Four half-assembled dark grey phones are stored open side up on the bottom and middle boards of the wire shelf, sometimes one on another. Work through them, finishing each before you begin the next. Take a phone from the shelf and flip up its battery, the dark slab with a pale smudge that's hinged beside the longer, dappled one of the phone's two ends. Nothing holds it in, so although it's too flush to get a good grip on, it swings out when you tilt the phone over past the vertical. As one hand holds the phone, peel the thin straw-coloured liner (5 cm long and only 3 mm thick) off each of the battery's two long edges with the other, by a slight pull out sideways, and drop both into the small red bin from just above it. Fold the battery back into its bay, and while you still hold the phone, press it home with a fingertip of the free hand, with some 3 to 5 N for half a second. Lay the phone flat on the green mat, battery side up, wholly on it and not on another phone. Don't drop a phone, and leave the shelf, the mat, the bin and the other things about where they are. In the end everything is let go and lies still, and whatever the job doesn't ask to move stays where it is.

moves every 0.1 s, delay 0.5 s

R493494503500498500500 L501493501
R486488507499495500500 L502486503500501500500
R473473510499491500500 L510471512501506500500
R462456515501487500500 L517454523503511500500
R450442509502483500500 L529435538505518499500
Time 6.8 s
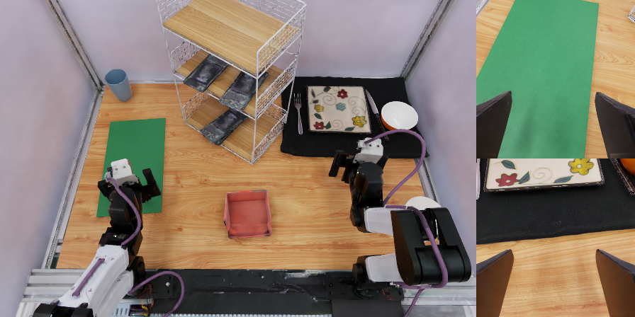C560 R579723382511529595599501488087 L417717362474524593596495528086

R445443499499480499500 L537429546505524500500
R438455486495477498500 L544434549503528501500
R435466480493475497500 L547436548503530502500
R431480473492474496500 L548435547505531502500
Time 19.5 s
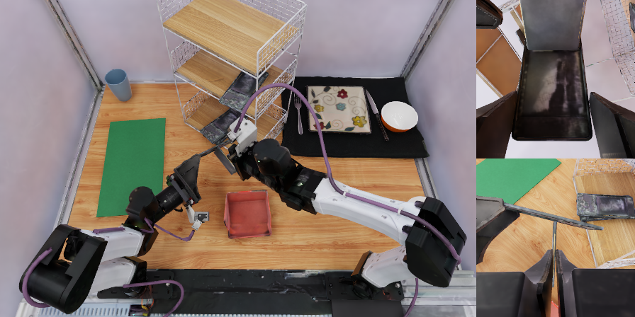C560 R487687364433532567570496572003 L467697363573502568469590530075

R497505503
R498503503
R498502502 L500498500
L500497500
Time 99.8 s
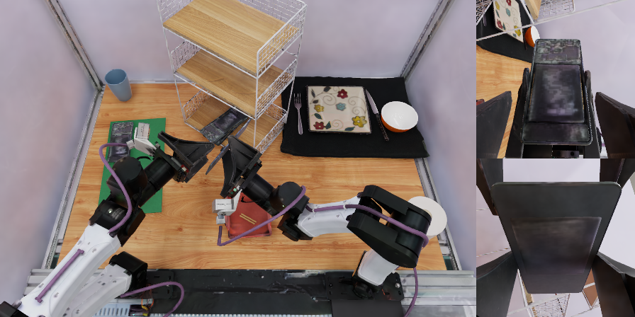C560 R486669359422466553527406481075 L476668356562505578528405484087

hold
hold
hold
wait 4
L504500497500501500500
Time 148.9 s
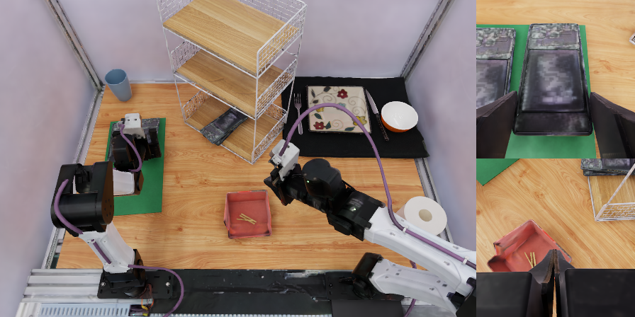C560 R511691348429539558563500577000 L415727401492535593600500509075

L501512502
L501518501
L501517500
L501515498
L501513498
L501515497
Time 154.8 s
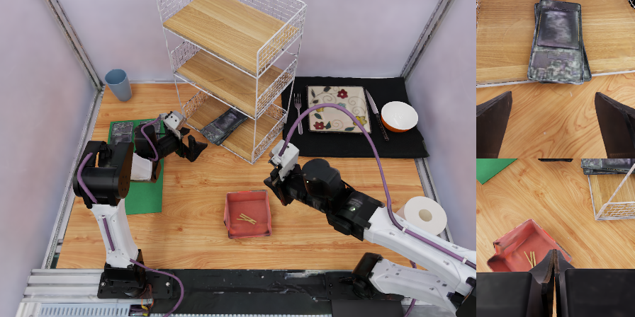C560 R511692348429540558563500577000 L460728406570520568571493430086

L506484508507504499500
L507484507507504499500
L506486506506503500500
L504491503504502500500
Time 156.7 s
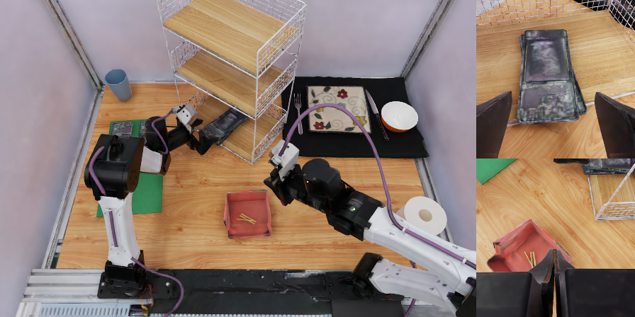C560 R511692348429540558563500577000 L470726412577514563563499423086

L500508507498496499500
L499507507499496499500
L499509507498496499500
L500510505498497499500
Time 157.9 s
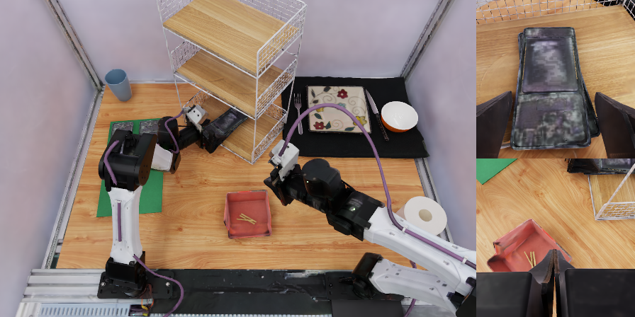C560 R511692348429540558563500577000 L474732418575515565565500424086

L498502501
hold
hold
hold
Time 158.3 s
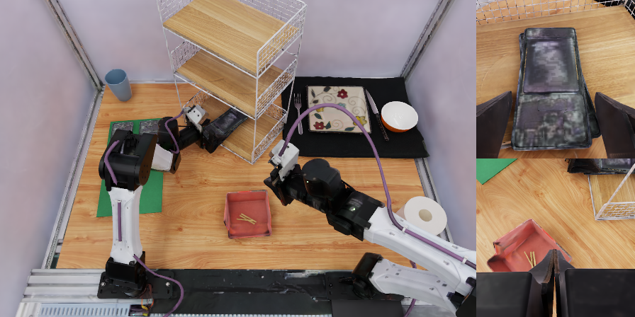C560 R511692348429540558563500577000 L474732418574514565566500425086

hold
R500500500500500500540 L500500500500500500460
R500500500500500500540 L500500500500500500460
R500500500500500500540 L500500500500500500460
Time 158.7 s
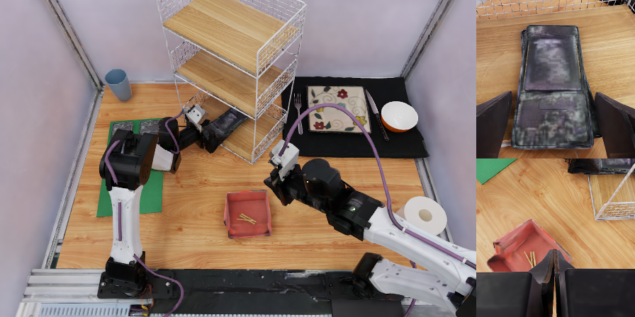C560 R511692348429540558563500577000 L474733418573515566567498426086

R500500500500500500540 L500500500500500500460
R500500500500500500540 L500500500500500500460
R500500500500500500532 L500500500500500500460
R500500500500500500510
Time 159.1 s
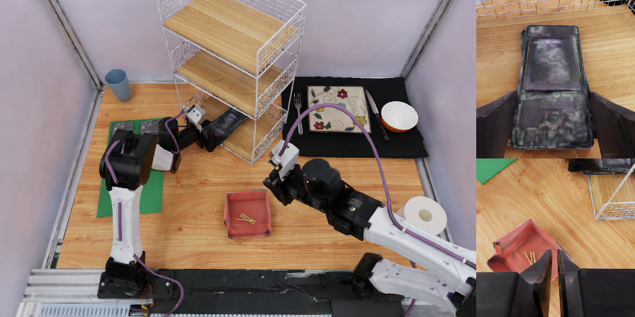C560 R511692348429540558563500577022 L474733418573515566567498426075

hold
hold
hold
hold
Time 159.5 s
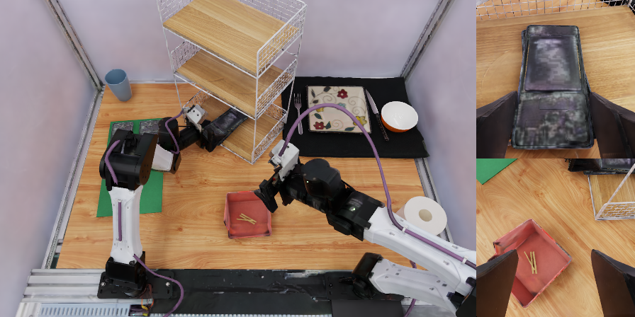C560 R511692348429540558563500577080 L474733418573515567567498426075

L500494500
L500489500
L498478496
L497468491
R498497500496500506500 L490464472
R495494501492500512500 L484462454
R490489502485500525500 L478461435503500499490
R487486503478500535500 L474461428504501499490
R482482502472499545500 L471459425506501499490
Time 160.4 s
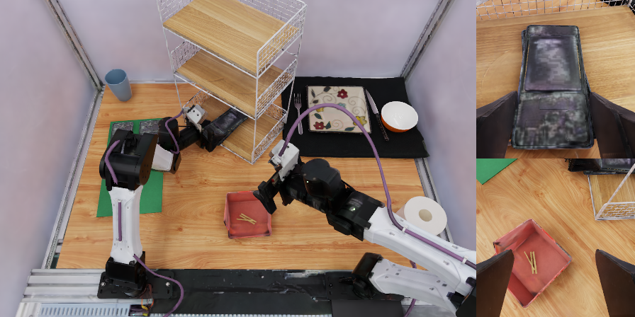C560 R511692348429540558563500577086 L474733418573516567568498426075

R476475500468498551500 L471456425508501498490
R474468498468497554500 L479450429503500493490
R474462498470497554500 L486448432495499487490
R478459499472498553500 L499441440480495475490
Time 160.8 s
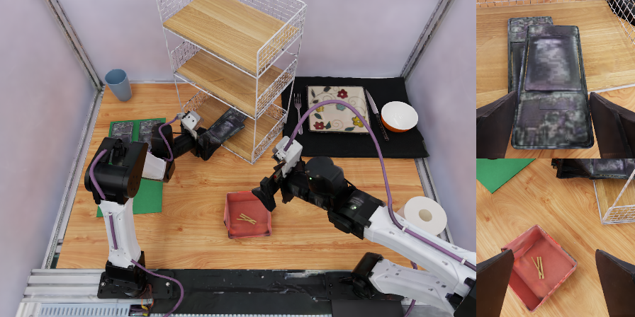C560 R510690349425535556563512576086 L471727403572520566568494427075

R481457500474499552500 L508438444466491464490
R484456502475499552500 L517440449454490456490
R485455502475500552500 L522446453446489451490
R483453506476501550500 L524451467446489452490
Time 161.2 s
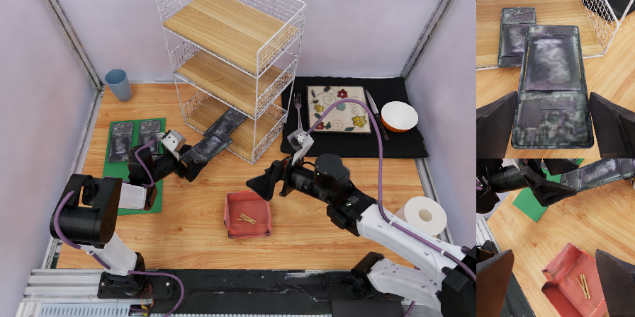C560 R505689351416519551551558563086 L463715381571516569570494429075

R482451508478501548500 L522452480450488456490
R482452514485502538500 L515460490459488463490
R482453520491503529500 L510465496467488469490
R485454520497503520500 L503473498477489477490
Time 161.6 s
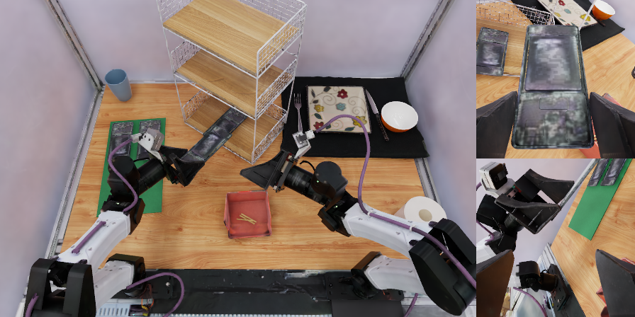C560 R499685352413497550521589541086 L465691365571505571566460437075

R487461517499503514500 L500475499485491482490
R491476511499502508500 L498478500493494488490
R492486509498501505500 L497481500498496492490
R494491506498501504500 L498483499501497495490
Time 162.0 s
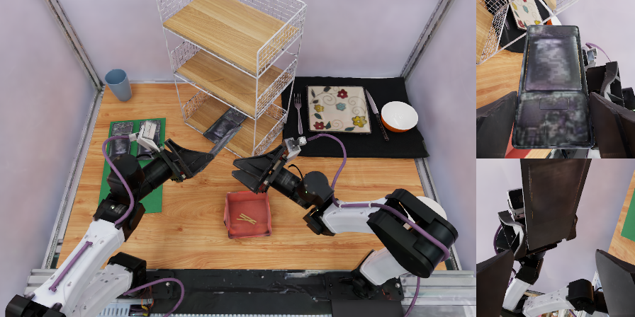C560 R491681354418481553489598519086 L474677357568507573544416467075

R495492505498501503500 L498482499503498496490
R496492503498501503500 L498481498505499497490
R497491502499500503500 L498480498506500497490
R497491502499500503500 L499482498506500498490
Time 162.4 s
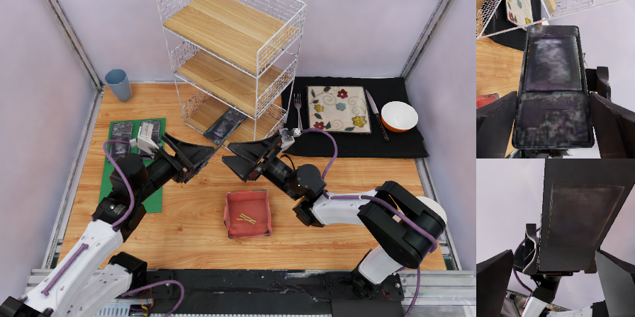C560 R488671358422471555478596519086 L476674357564511576532406487075

R497491502499500503500 L499487499504500498490
R497492502 L500493500
R498496502 L500498501
R499500502
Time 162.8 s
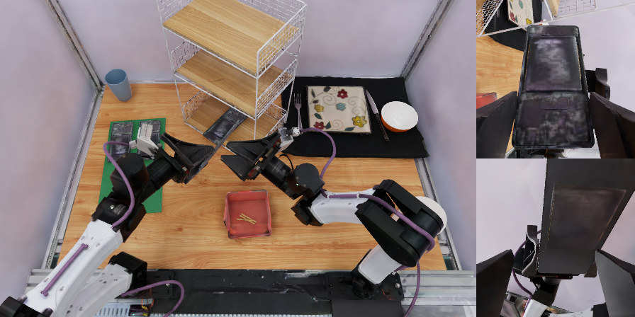C560 R487672359422472556478596518086 L475674357563512577530405490075

R499503501
R499503501
R499503501
R499502500
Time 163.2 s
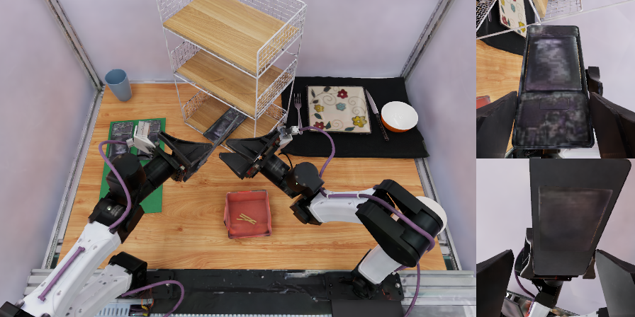C560 R487669359423469556475595518086 L475670356563508577529405486075

hold
L501502500
L501503500
L500502500
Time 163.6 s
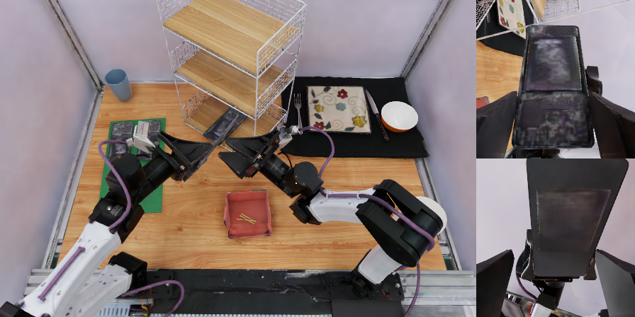C560 R487669359423469556475595518086 L475669357563507577528405485075

L500502501
hold
hold
hold
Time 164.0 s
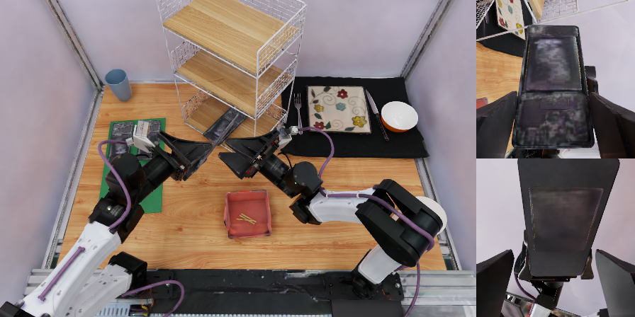C560 R486670359423470556476595517086 L475669357563507577528405485075

hold
hold
L501498498
L503496497500501500490
L503495497
L503494497
L502494498
L501496498
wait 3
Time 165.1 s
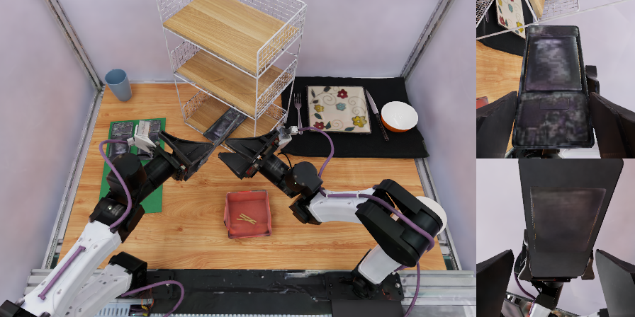C560 R486670359423470556476595517086 L476669356564507577528405485075

hold
L503500497499502501490
L506500494499503501490
L510500491500505500490
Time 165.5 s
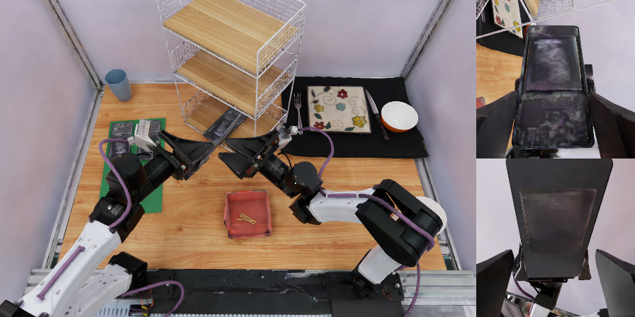C560 R486670359423470556476595517086 L476668356564506576528405484075

L512501489500506500490
L510502491500505500490
L508503492500504500490
L505505495
